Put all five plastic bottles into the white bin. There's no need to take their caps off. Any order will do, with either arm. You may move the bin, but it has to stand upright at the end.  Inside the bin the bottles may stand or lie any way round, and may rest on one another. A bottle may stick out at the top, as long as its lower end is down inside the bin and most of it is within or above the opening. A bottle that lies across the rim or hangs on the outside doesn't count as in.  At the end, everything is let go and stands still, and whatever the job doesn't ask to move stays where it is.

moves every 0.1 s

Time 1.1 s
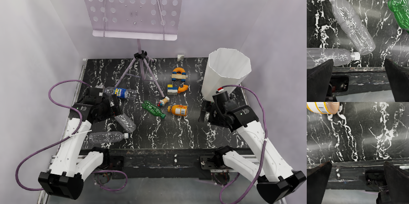C559 R565692337493587548597517482092 L446691346515584552594472519093

R489504510496513511500
R479508520492526522500
R468511533487540534500
R460512544486548542500
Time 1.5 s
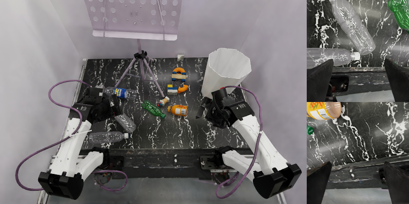C559 R561696341490591540586528458092 L446691346515584552594472519093

R459511548485551543500
R461509549485551543500
R465506550485549542500
R467506550484549541500
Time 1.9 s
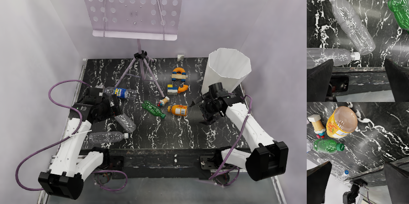C559 R553702353476592531542539418092 L446691346515584552594472519093

R471508548483546539500
R474509546482544538500
R481512536484536530500
R487515528485528524500
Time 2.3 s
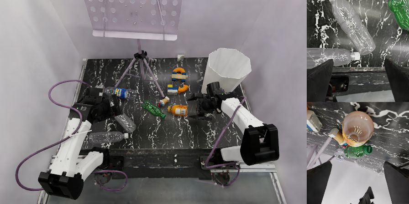C559 R547709364462588526495526404092 L446691346515584552594472519093

R491508518491517516500
R493501512496510510500
R495495508500505506500
R496494505501503505500
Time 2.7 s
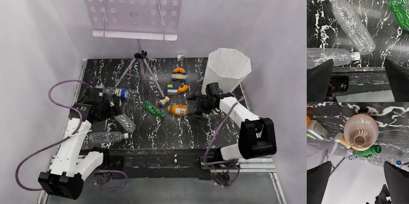C559 R546712367458587525482519403092 L446691346515584552594472519093

R496495503501501504500
R496495503501501503500
R497496502
R499498501
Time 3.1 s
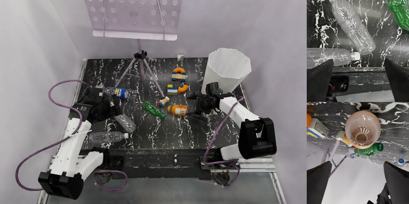C559 R546711368456586526480519404092 L446691346515584552594472519093

hold
hold
hold
hold
R496511502502499500500
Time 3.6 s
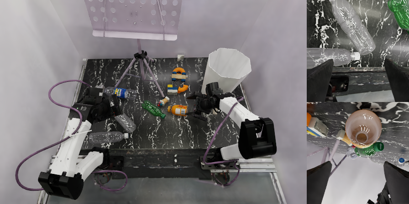C559 R545711368455585526480519404092 L446691346515584552594472519093

R492522504504498501500
R490530507505498501500
R490533511504498501500
R491529513503499500500
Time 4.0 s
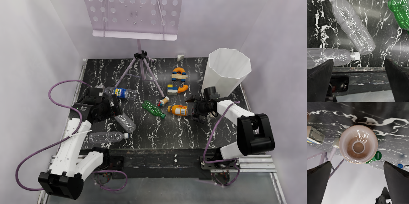C559 R544720368455585527481520404092 L446691346515584552594472519093

R493525513
R494520507501499500500
R496519502499500499500
R498514501
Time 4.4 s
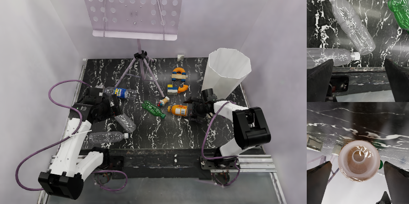C559 R543725369454585527481521404092 L446691346515584552594472519093

R498509500
R499506501
R499505501
R499505500
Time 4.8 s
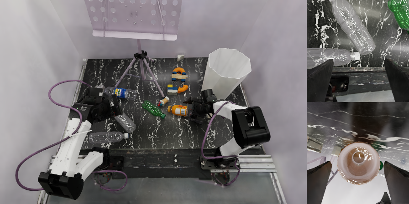C559 R543726370454584527481520404092 L446691346515584552594472519093

R499505500
R500505500
R501504500
R501501501
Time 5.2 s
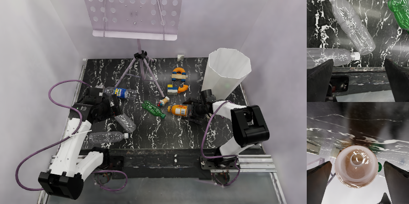C559 R542727369454585526481519404092 L446691346515584552594472519093

hold
hold
hold
hold
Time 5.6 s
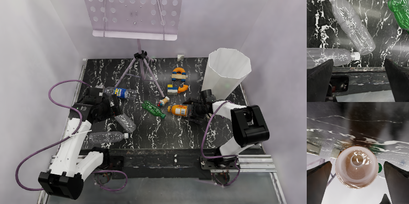C559 R542728369455585526481519404092 L446691346515584552594472519093

R500499501500500500460
R500499501500499500460
R500499501500499500460
R500499501500499500460
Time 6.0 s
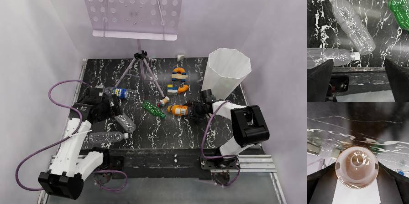C559 R542728369455585526481520404062 L446691346515584552594472519093

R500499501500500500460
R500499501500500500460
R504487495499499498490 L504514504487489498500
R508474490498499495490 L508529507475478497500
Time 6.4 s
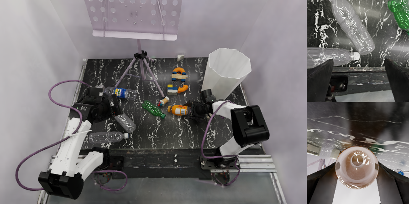C559 R543727369456586525481518403062 L447692346514586550593471523093

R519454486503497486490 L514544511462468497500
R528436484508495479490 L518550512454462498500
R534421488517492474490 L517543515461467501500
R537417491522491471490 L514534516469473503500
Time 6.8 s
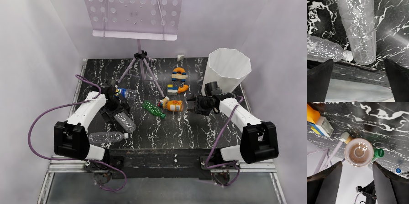C559 R548705369467587536489535407038 L452711351505600509581491558093

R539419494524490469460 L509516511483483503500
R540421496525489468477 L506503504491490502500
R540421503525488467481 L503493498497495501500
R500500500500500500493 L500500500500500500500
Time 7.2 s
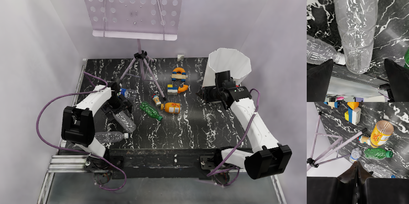C559 R556678371482580558509560420000 L453716354503600498574499567093

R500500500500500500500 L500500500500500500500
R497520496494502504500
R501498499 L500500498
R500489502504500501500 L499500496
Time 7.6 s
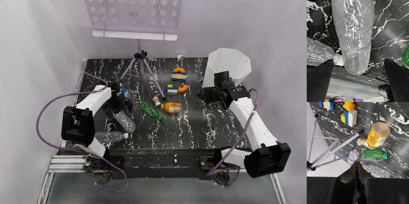C559 R555684370482583553507555417000 L454716355503600500574497567093

R500489501504500501500 L499499495
R500489501504500501500 L499499495
R500480495507488491540 L507488495497516500500
R500471488510475480540 L515477494496531500500
R502462486513461469540 L531470502498549498500
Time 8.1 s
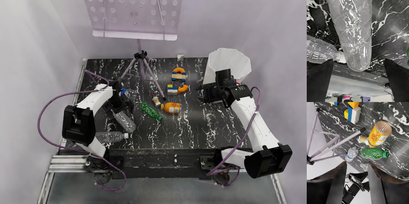C559 R555677369482580557520560422039 L456713354503600498583499556093

R505462483514451461529 L543468512501560495500
R509465487513449458525 L551479516503564493500
R510470492512450457515 L555488516502563492500
R510473497511452457500 L557497515502562492500
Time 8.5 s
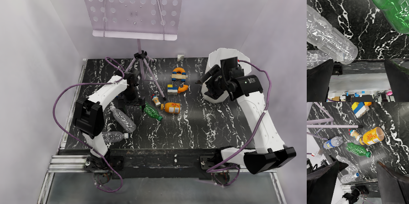C559 R555661368480575563569556454066 L472708360507600499600493500093

R509472498511453458500 L559500516503561491500
R508469500513455461500 L560502517505561490500
R507467502514458464500 L561502518506560490500
R504469505513467471500 L563501518508560489500
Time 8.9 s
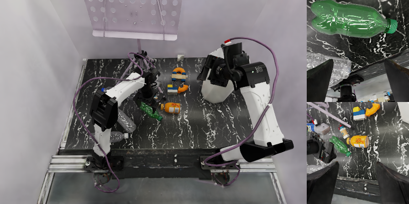C559 R556647369478571567594533496066 L490710365513599497583487446093

R500470507512475478500 L564501518509560488500
R499484506507484485500 L564502515510560487500
R501497503503491490500 L563501513510560487500
R502506501499495493500 L563502511511558486500
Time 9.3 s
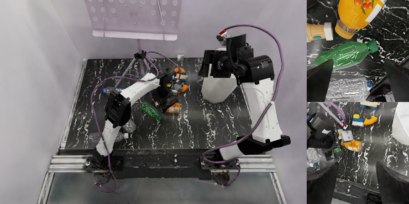C559 R555639371475567570597521514066 L509713370521598497540488409093

R501508501499497496500 L563502509511556486500
R501507502499498497500 L557503507510545488500
R500506503 L552502506508536489500
R500505503 L535500503505523492500
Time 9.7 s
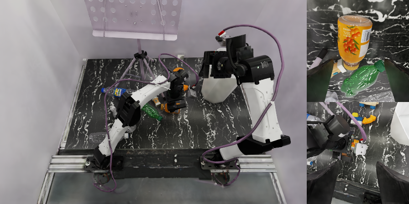C559 R556640370476568569597519516066 L525715373529596496499496400093

R500505503 L520498500502514494500
R499505503 L509496498500508496500
R499504503 L506494498500505496500
R499502503 L506494498500503496500
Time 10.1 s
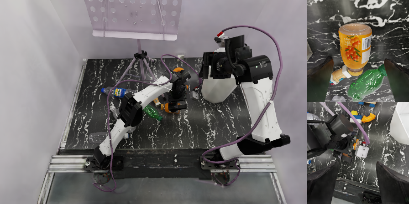C559 R556641370476569568597518516066 L527716373530595495492497400093

R499499503 L506494498499502496500
R499498502 L505495498499502497500
R500498502 L504495498
R500497502 L503495500
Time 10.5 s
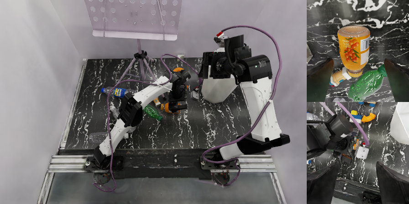C559 R556642371476570568597518516066 L528715373532595493490496401093

R500498501 L503496501
R500498501
hold
L499502500
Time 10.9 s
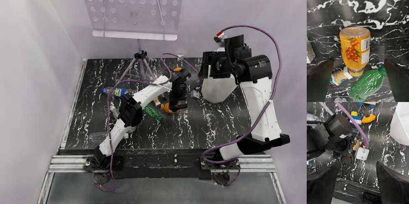C559 R556642371476569568597518516066 L529714373533594494489497401093

L499503499
L499503500
L499503500
L499503500
L499503500
L499503500
L499503500
L499503500
L499503500
L499502499
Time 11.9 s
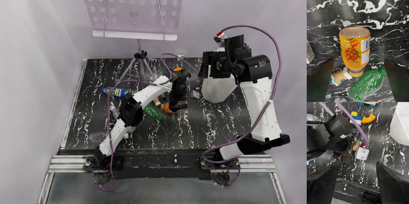C559 R556642371476569568597518516066 L529714373533594493489497401093

hold
hold
hold
L502514503501500499500
L506526507503500498500
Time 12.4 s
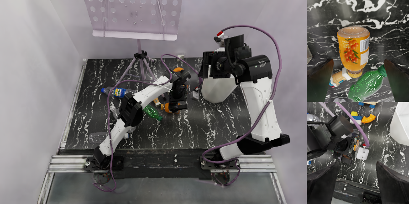C559 R556642371476569568597518516066 L529715373532595493489496401093

L508533508503500497500
L513527512506499494500
L515518513507499493500
L513515511506500494500
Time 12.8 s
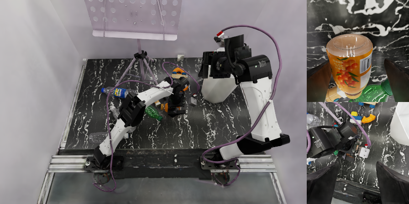C559 R556642371476569568597518516066 L528730372529595490490493401093

L511508508505500495500
L508506505504500497500
L506503504503500498500
L506499504503500498500
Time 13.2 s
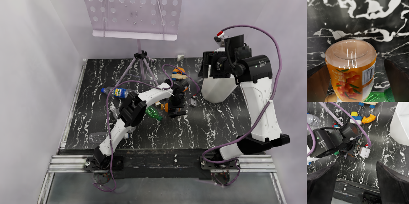C559 R556641371476569568597518516066 L528733372530595491489494401093

L506497505503500498500
L505497504503500498500
L505497504503499498500
L505497504502499498500
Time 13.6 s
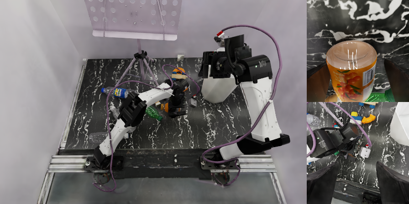C559 R556641371476569568597518516066 L529733372531595492489495401093

L504497504
L503497503
L502497503
L502497502
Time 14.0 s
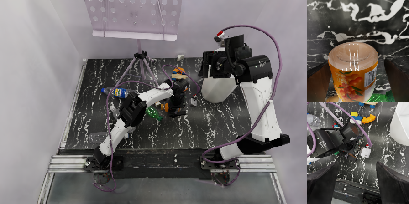C559 R556641371476569568597518516066 L529733373532595493489496401093

L501497502
L501497501
L501497501
L501497501
L501497501
L501497501
L501497501
L501497501
L501497501
L501498501
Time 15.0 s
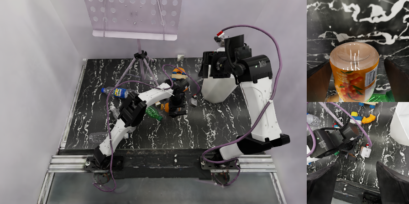C559 R556641371476569568597518516066 L530733373532594493490496401093

hold
hold
hold
hold
hold
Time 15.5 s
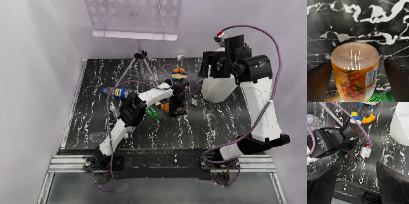C559 R556641371476569568597518516066 L530733373532594493490497401093

L499500499500500500460
L499500499500500500460
L499500499500500500460
L499500500500500500460
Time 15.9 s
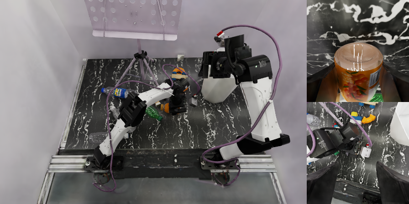C559 R556641371476569568597518516066 L530733373532594494490497401062

L499500499500500500460
L499500499500500500460
R483502505502491493500 L502491497493492496490
R466505510505481487500 L506481494485484492490
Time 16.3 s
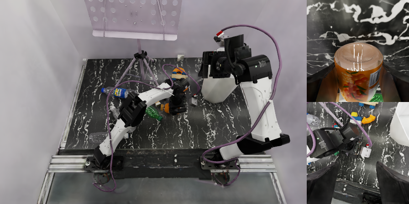C559 R555641371476569568597517517066 L530733373532594493491496401062

R451511513505475484500 L512468490473469489490
R447518516504474483500 L517458487463457486490
R466514515503484488500 L517457487457451489490
R484505512504491492500 L513467483452450493490
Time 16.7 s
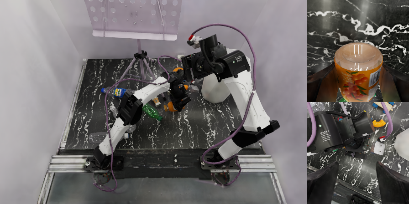C559 R539647374469572562591503542066 L535719372550586487525471408062

R498498507504497496500 L512470479450452498490
R502494504504499498500 L513472476448454500490
R501496503503499499500 L512471478447457502490
R501498503 L510469482446458502490
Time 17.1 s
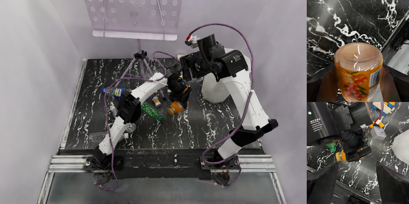C559 R538646375469572563590501544066 L539709368559577477558439446062

R500498502 L508468488444460503490
L506467492443461504490
L506464496442463504490
L507463499441465505490
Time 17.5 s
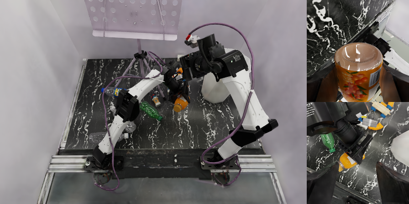C559 R538646375469571563590500544066 L541699367567566468571429502062

L508463502439467505490
L507462505438469506490
L506464508437472507490
L504464511436473507490
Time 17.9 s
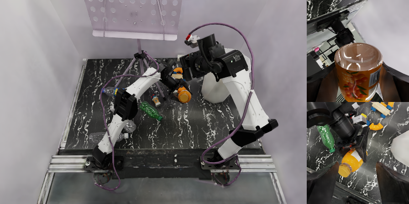C559 R538646375469571563590500544066 L543688368575552460565449556062

L502467514438476508490
L500469516439478508490
L497471516451484505490
L495476515461488503490
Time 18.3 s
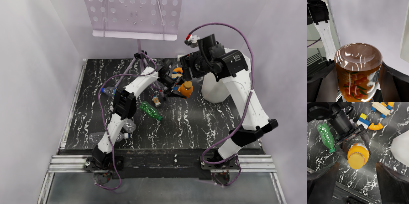C559 R538646375469571563590500544066 L544683372580540455554487583062

L495479510475493500490
L496483506484496498490
L497486502490498497490
L497488500493500496490
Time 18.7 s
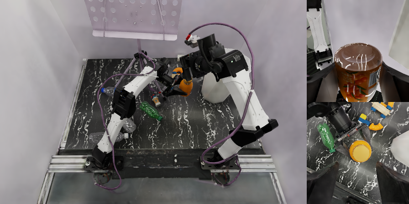C559 R538645375469571563590500544066 L543681375582535454548503588062

L496488500494500496490
L496486499496501496490
L496488500496500496490
L496490500498500497490
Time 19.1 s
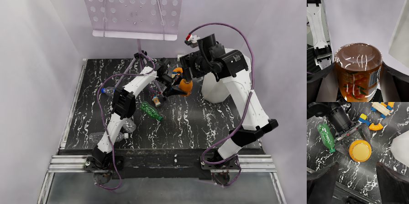C559 R538645375469571563590500544066 L543680375582532453548506588062

L497492500
L498495499
L499497498
L500499498
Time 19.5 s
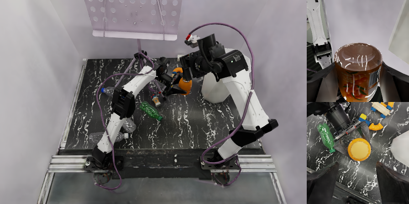C559 R538645375469571563590500544066 L542678375583530453548506588062

hold
L501502499
L501503500
L501503500
L501503500
L501503500
L501503500
L500503500
L500503501
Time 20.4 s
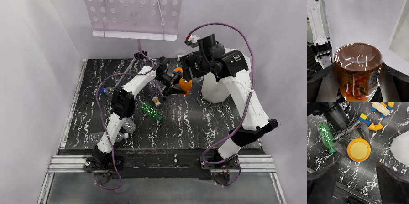C559 R538645375469571563590500544066 L542677375583530453548505588062

L500503501
L500502500
L500502501
L500502501
R498510506500500501500
R495520511
R492530517501500502500
R490534520501500503500
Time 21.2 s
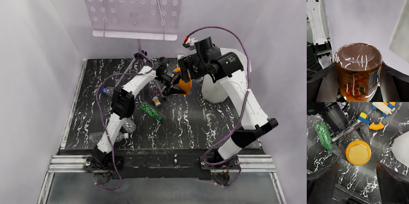C559 R538652378470572562590499544066 L542678375583530453548506588062

R491532517501500502500
R494529511500500502500
R496517506
R498508502
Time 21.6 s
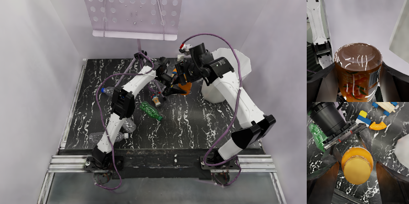C559 R536662381471574561590499544066 L542678375583530453548506588062

hold
hold
R501501498
R501502497
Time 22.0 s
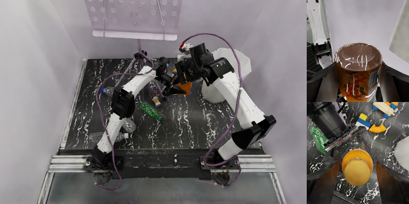C559 R536661382470572562590500544066 L542678375583530453548505588062

R501502497
R500501498
hold
hold
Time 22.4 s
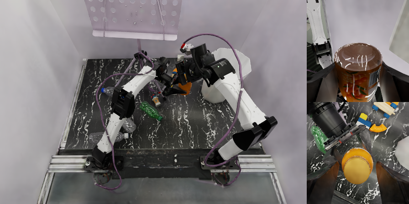C559 R536661381469572562590500544066 L542678375583530453548505588062

hold
hold
hold
R500501500499500499460
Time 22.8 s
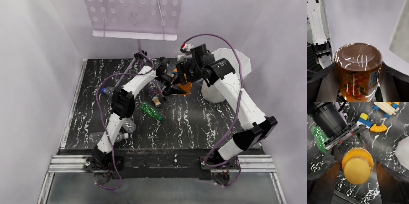C559 R536661381469572562590501544066 L542678375583530453548505588062

R500501500499500499460
R500501500499500499460
R500503499498499499463 L501497499
R500503499498499499463 L501497499
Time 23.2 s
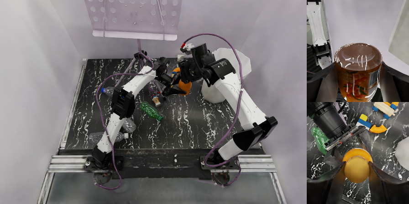C559 R536661381469571563590501543038 L542679375583532453547506588062

R500503499498499499464 L500497499
R500503499 L500497500
R500503499 L500498500
R500503499 L500498500
R500503498 L500498500
R500503498 L500498500
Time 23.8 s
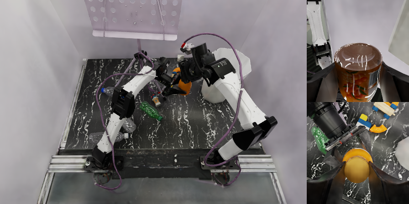C559 R536661381469572563590501543038 L542678375583531453547506588062

R500503498 L500498499
R500503498 L500498500
R500503498 L500498500
R500503498
R500503498 L500498499
R500503498
R500503499
R500503499
R500502499
R500502499
R500502499
R500502499
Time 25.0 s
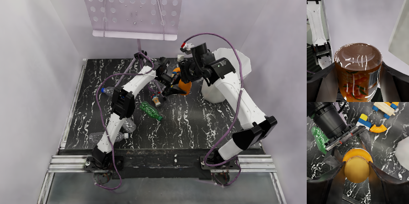C559 R536661382469572562590501544038 L542679375583531453547506588062

R500502499
R500503499
R500503499
R500502499
R500503499
R500502499
R500502499
R500502499
R500502498
R500501499
R500501499 L500498500500500500533
R501501499 L500498500500500500533
